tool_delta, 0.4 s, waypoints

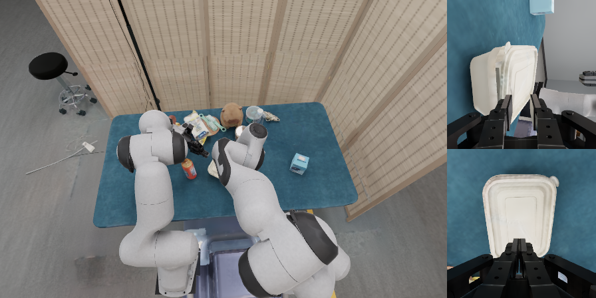R 46 977 500, -23 97 13, -49 0 -87, 1. L -102 1061 584, 83 33 -46, 28 -95 -16, 20. Camera 1171, 0 87 50, 100 0 0

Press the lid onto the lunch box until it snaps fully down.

R499501517500500500499 L486523453523488515504
